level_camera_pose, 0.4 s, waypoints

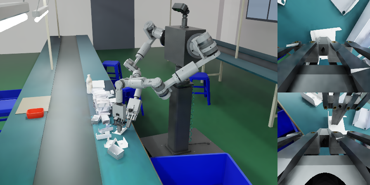R -76 879 1704, -27 77 -58, -90 0 43, 0. L -137 899 1667, -1 100 0, -86 -1 52, 0. Camera 915, 0 34 94, 100 0 0
R481720676473577442410500543000 L466725667499600500414499552000

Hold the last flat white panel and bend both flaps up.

R483718675472576442410500543000 L466725667499600500415500552000
